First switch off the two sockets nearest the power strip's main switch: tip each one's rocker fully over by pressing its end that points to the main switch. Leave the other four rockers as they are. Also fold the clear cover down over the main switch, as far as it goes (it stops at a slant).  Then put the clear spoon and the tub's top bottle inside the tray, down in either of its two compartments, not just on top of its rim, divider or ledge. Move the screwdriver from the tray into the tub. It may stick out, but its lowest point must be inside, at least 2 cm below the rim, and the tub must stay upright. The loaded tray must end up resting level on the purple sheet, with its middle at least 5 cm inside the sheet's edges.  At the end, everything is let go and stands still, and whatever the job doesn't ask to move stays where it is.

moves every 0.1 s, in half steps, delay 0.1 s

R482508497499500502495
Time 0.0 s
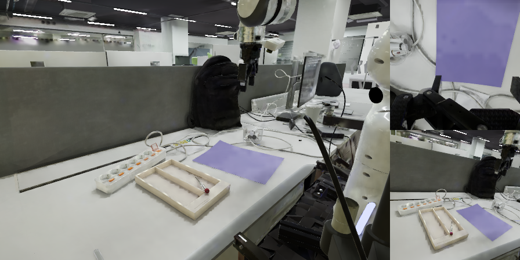C518 R554527450505599516448516416088e600417341

R462516493496500505495
R422534487493498508485
R388548485492498514489
R358562484491498516479
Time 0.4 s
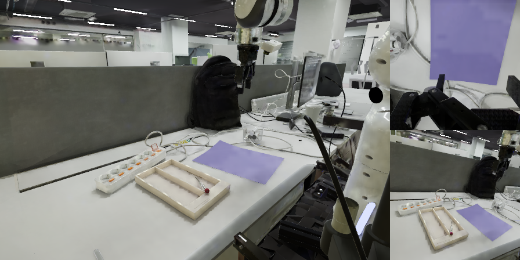C518 R550528448504599514449514415080e600417342

R343568488488498517487
R335570492488498517477
R332572495486498519487
R332572495486496519475
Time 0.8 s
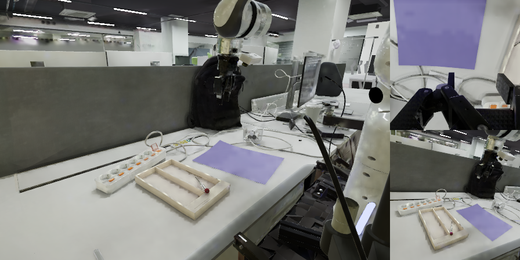C518 R529538443495599509449505414058e591418349

R334572497488496519485
R334574497488496519474
R332574497488496519483
R332578497487494521472
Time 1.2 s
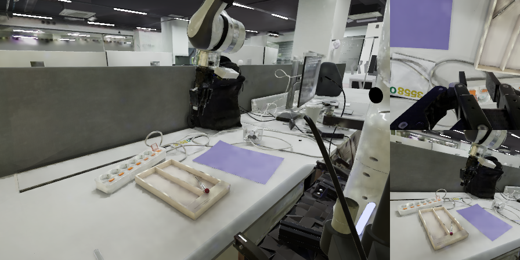C518 R503549439484599500450492414029e576423360

R332580497487494521478
R334586497490496518484
R335592500493498515494
R348594500495498509500
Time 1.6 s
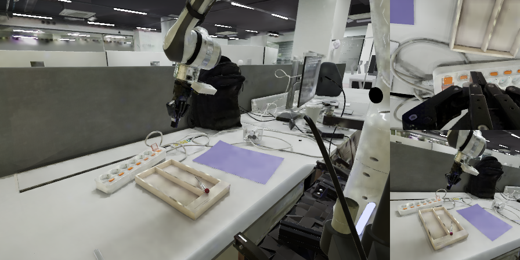C518 R480561435475597493453482413002e563431368

R358594501498500508500
R388576505
R412560509
R442534512
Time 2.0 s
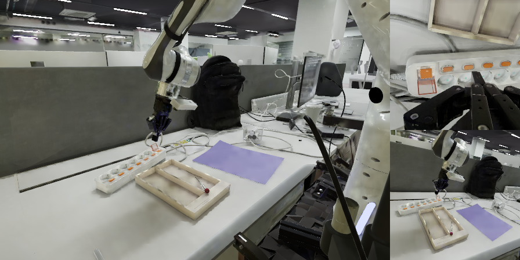C518 R463574433473596491456480413000e552442375

R462514514
R475500513
R483496509
R488498505
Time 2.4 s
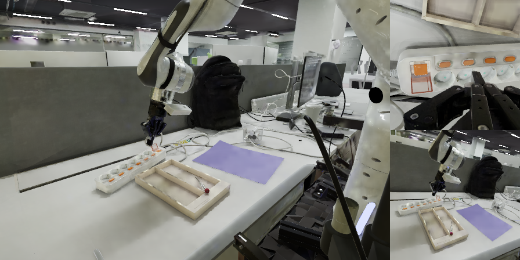C518 R458577434472596492455480413000e548447376

R494502500
R498504499
R499504498
hold
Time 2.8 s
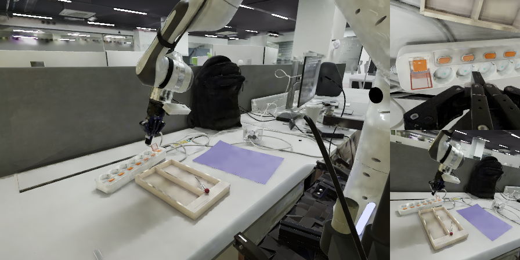C518 R457576434472596492454479414000e548447377

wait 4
R496510499500496500500
R493524496
R487540494
R483552495
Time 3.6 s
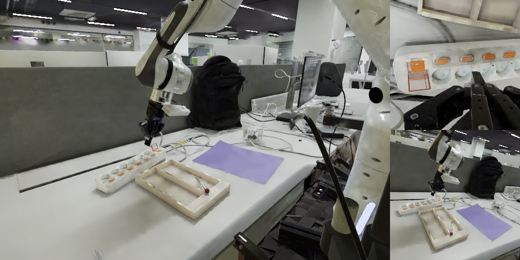C518 R456578434472595492454479414000e547448377

R485556500
R489556503
R492544506
R494534505
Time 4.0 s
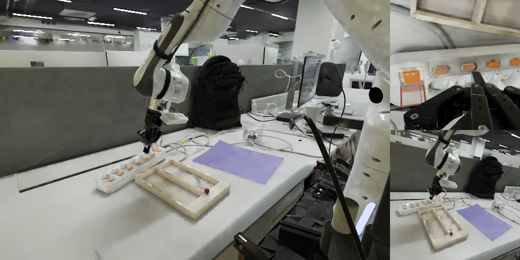C518 R455586433472596491454479414000e544453379

R494524505
R496518505
R499514504
R499514504
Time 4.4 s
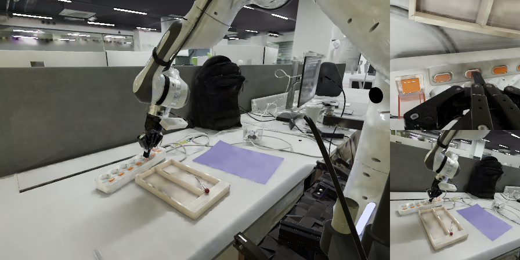C518 R454590433472596492454479414000e543456380

R501512502
R501512502
R501510502
R501510502
R501510502
R501510502
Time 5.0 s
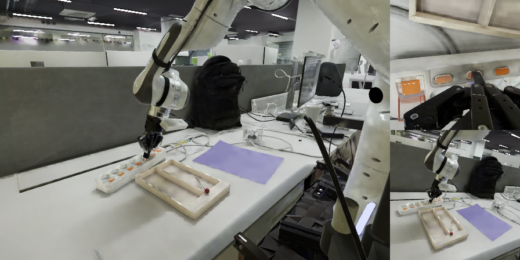C518 R454591433472596492454479414000e543456380

R501510502
R501510502
R501510502
R501510502
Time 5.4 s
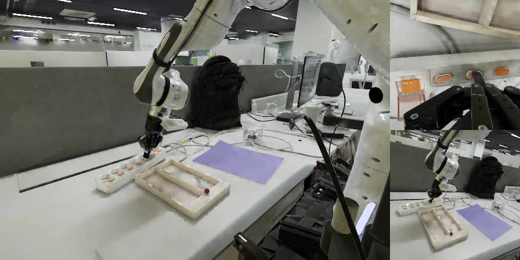C518 R454591433471595491456479413000e543456381

R501510502
R501510502
R501510502
R501510502
R501510502
R501498502
R501486502
R509474513
R516462524
R528460540
R538462547
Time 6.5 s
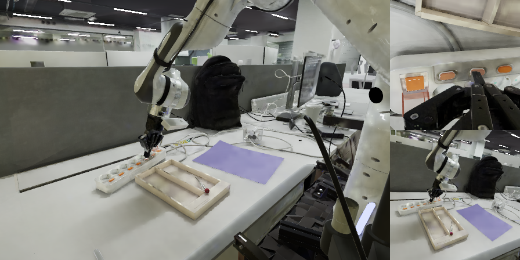C518 R455590435471595492456479413000e543456381

R538470539
R533476523
R524484505495498494500
R512488493495498494500
